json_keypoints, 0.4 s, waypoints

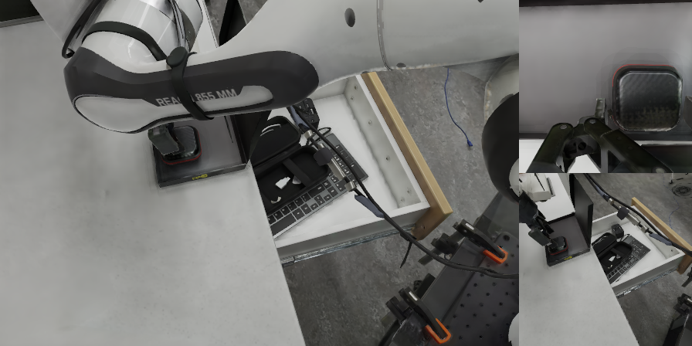R 700 187 55, -8 -18 -98, -85 53 -3, 70. Camera 313 380 632, 33 -36 -87, -73 -68 0
{"arm": {"points": [709.3, 208.1, 172.5, 738.1, 162.9, 56.2, 662.3, 210.7, 53.4]}}

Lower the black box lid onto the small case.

{"arm": {"points": [640.5, 135.7, 299.1, 652.0, 120.2, 179.2, 619.6, 140.3, 179.5]}}
